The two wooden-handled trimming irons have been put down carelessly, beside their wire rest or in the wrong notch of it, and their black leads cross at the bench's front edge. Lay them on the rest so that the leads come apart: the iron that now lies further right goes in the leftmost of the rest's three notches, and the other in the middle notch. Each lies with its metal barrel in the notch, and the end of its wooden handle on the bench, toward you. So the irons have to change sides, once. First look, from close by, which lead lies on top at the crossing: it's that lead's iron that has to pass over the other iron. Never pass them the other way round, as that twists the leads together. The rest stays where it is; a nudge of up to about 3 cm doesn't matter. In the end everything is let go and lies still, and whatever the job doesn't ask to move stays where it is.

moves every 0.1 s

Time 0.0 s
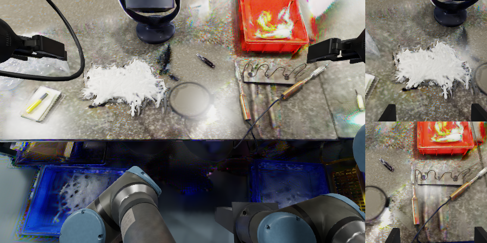C568 R576595323502588547600499498087 L420595326503588547600498498087

R497510504
R488536513497499500500
R477572522493498501500
R469603522490498501500
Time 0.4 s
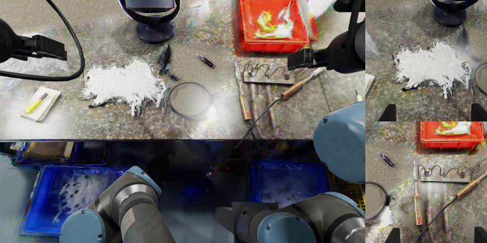C568 R571612328501591542600499499087 L420595326503588547600498498087

R468621513489498501500
R471626498489498500500
R478615486490498500500
R485593479492498500500
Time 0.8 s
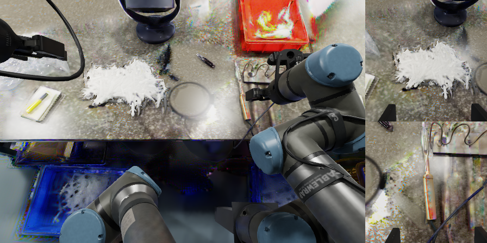C568 R561655327500595530600500502087 L420595326503588547600498498087

R493559483494499500500
R497526491497499500500
R499506498
hold
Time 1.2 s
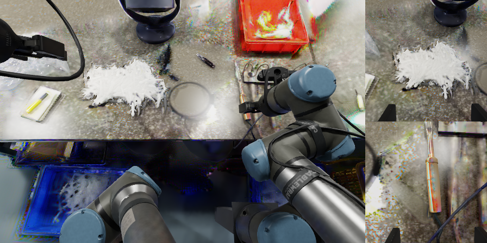C568 R560666324500596527600500503087 L420595326503588547600498498087

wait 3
R499503505
R498511519501499500500
R497522535503498501500
R498532547504498501500
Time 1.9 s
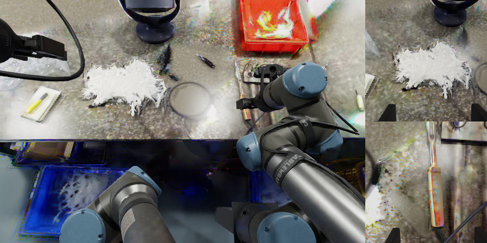C568 R559671332498596529600500505087 L420595326503588547600498498087

R501538547504498500500
R503536540503498500500
R503526526
R502512513
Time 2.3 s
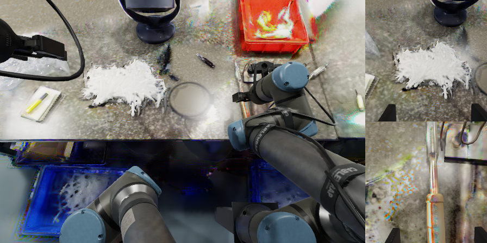C568 R560683345498595532600500507087 L420595326503588547600498498087

R501503504
hold
hold
hold
R500504504501500500477
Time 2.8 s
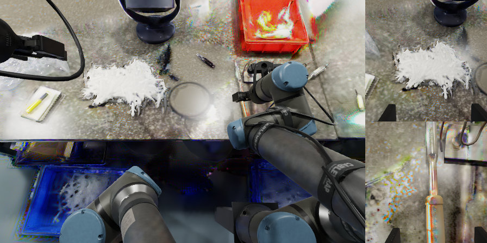C568 R560684345497595532600500507087 L420595326503588547600498498087

R499509508501500500477
R499513510500500500479
R500514509500500499494
R500512508
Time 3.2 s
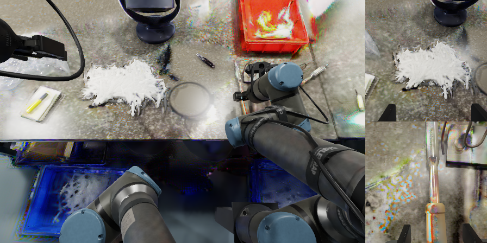C568 R560688348498595532600500507064 L420595326503588547600498498087

R500512509500501500481
R499513509499501500481
R499513510500501500482
R499512509
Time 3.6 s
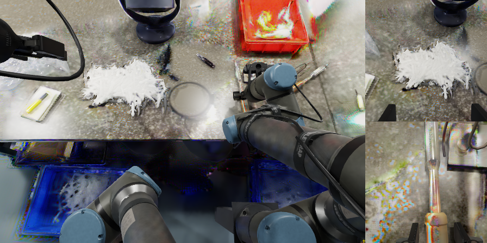C568 R559692351498595532600500506046 L420595326503588547600498498087

R499507506
R500503503500500500460
R500501501500500500460
R500501501500500500460
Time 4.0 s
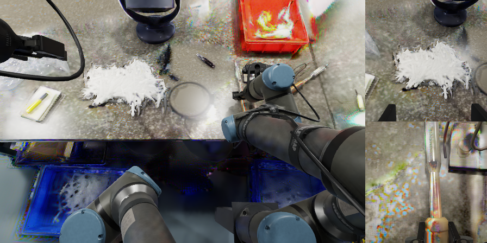C568 R559694353498595532600500506029 L420595326503588547600498498087

R500500501500500500470
R500496500504499500471
R499492501507499501471
R498486501513498501471
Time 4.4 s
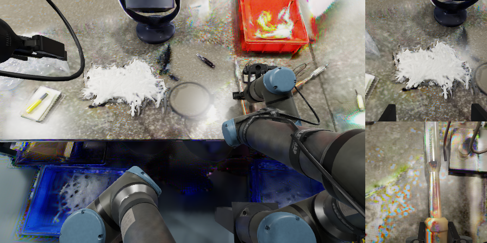C568 R559692353497593538600500507028 L420595326503588547600498498087

R498483501515498501490
R499482499517499501490
R500483498517500501490
R501484497517501501490
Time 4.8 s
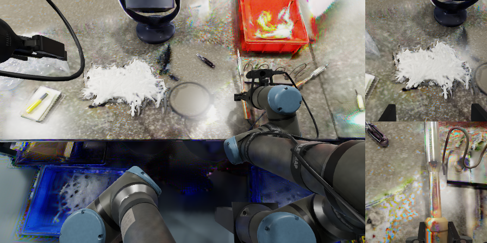C568 R559686353496582556600500508028 L420595326503588547600498498087

R501485496517501501490
R501490497510501501490
R500496499504500500490
hold
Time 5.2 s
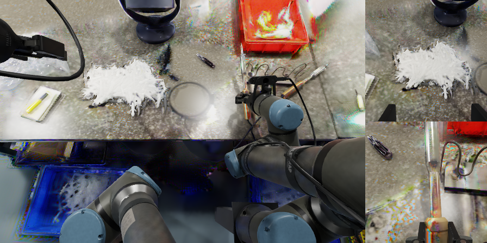C568 R559683352496576565600499507028 L420595326503588547600498498087

hold
hold
hold
R517499499500503500490
R555500493500509500490
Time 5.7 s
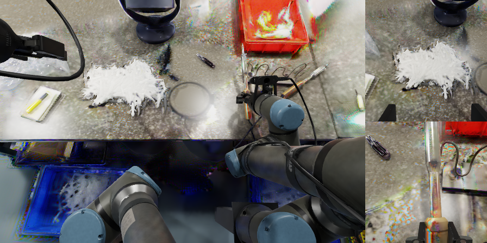C568 R563683351497575566600499505028 L420595326503588547600498498087

R588500485500515501490
R582500482500514500490
R543500488500508500490
R511500496
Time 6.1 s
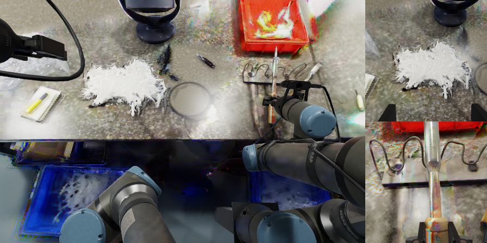C568 R586683347506575565600500491028 L420595326503588547600498498087

hold
hold
hold
hold
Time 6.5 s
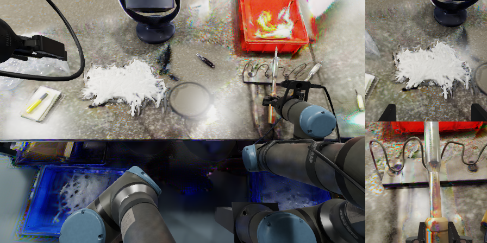C568 R586683347506575566600500491028 L420595326503588547600498498087

hold
R501505500495500501490
R502510500491500501490
R501511502488500501490
R500511501489499501490
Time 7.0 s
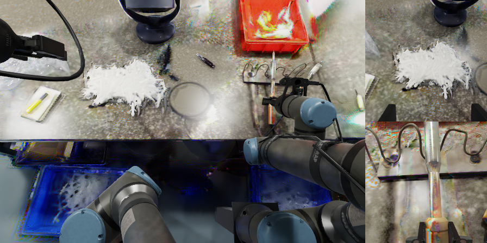C568 R586687347505582557600500491028 L420595326503588547600498498087

R500509502489500501490
R501510501489500501490
R500508502490500501490
R500507502491500501490
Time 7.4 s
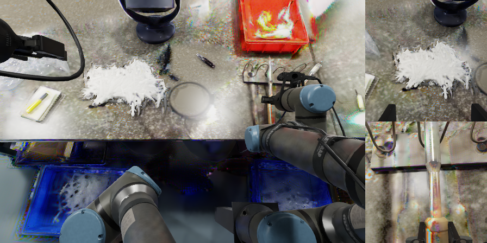C568 R586690347504589545600500491028 L420595326503588547600498498087

R500504502495500501516
R500502501498500500516
R500501500500500500516
R500501499500500500510
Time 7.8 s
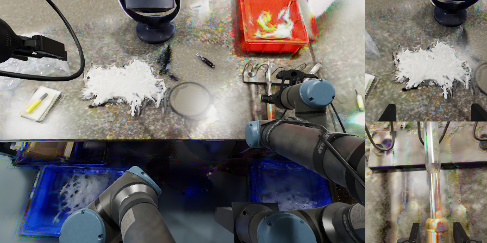C568 R586691348504590542600500491044 L420595326503588547600498498087

R500491496500500500506
R500480493500500500506
R499468489500500500513
R499465488500500500507
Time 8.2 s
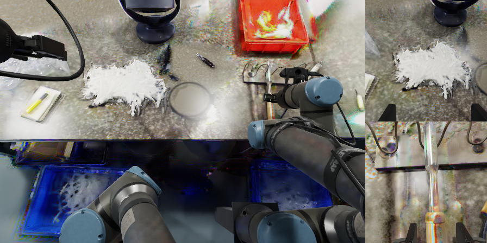C568 R586683345504591542600500491054 L420595326503588547600498498087

R499476492500500500507
R500490497
hold
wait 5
R505500504499504500500
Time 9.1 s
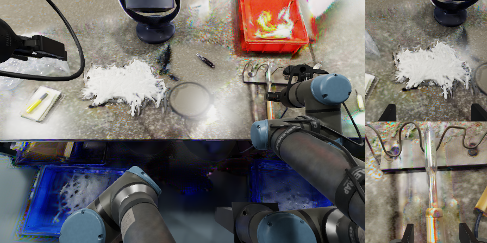C568 R586679344504591542600500491057 L420595326503588547600498498087

R521502513497514502500
R542505523495527503500
R559509528493537503500
R565510527493540502500
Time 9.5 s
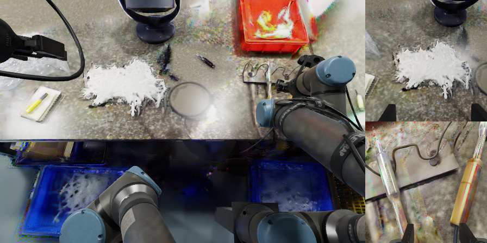C568 R602681352514593533590501457057 L420595326503588547600498498087

R560510521495536502500
R542507512497525501500
R520503504499512500500
R505501500499503500500
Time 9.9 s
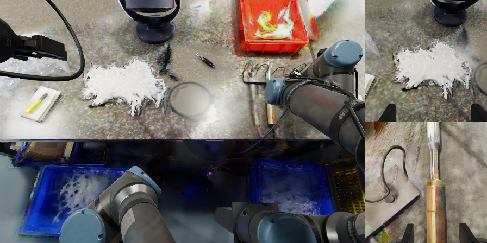C568 R615683357522595524575500434057 L420595326503588547600498498087

hold
hold
hold
hold
R502505502500500500494
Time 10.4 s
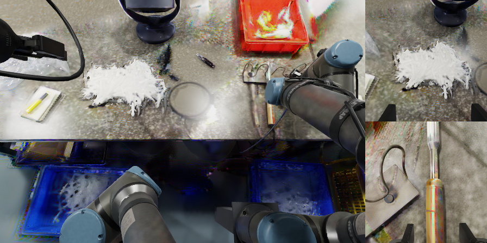C568 R615683357521595524575500434057 L420595326503588547600498498087

R504510504500500500494
R506514506500500500494
R506514506
R505512505
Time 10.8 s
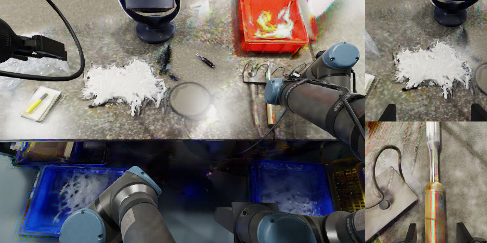C568 R617688358522595524575500434051 L420595326503588547600498498087

R504512505500501500494
R505512506500501500494
R506514507500501500495
R506513506
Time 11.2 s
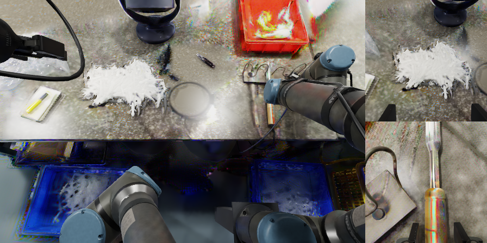C568 R619693360522595523574500433045 L420595326503588547600498498087

R503508503500500500460
R501503501500500500460
R500500500501500500460
R500500500501500500471
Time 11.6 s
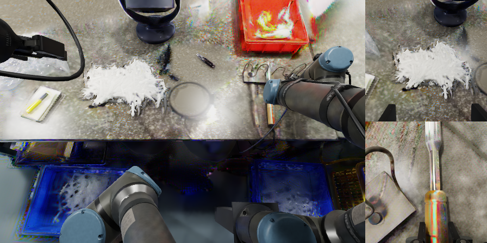C568 R620694361522595524574500433028 L420595326503588547600498498087

R500491500503500498471
R500482500504500496471
R498468500508499492490
R497461500510499491490
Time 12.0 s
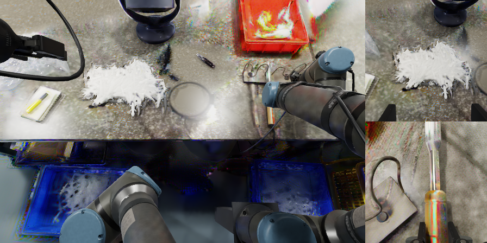C568 R620689361526592528574500433028 L420595326503588547600498498087

R490458497512497490490
R486459495511495491490
R488475496507496494490
R496488499503498498490
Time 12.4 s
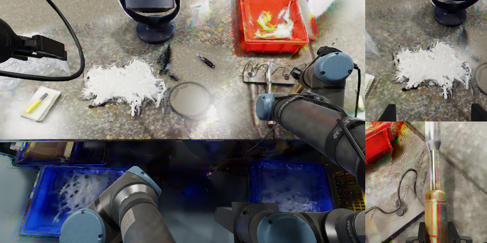C568 R616675360534584541577500437028 L420595326503588547600498498087

R500500500
hold
hold
hold
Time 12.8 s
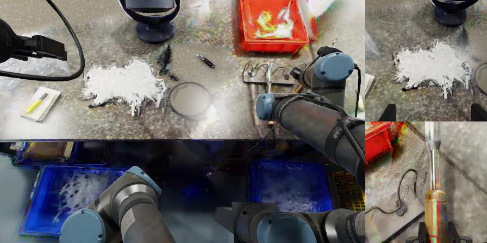C568 R616675360534584542578500437028 L420595326503588547600498498087

R483499497500495500490
R444497487500482500490
R400495472500467500490
R380497456500458500490
